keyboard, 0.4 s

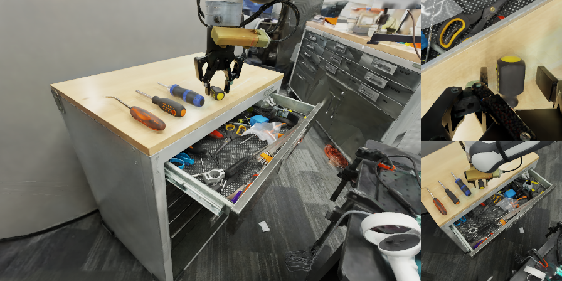R 35 229 572, 1 100 -2, -91 0 -40, 55. Camera 253, 4 58 81, 100 -7 0

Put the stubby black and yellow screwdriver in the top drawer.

> f1 x1
